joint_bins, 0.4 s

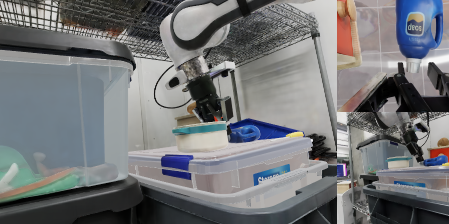R joints 142 -48 -113 -73 -64 85 -68, 702 -69 292, -1 -38 -93, -100 -2 2, 40. Camera 267 334 291, 87 -47 13, -46 -88 -9

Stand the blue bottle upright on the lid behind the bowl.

128 129 127 127 128 129 128 0
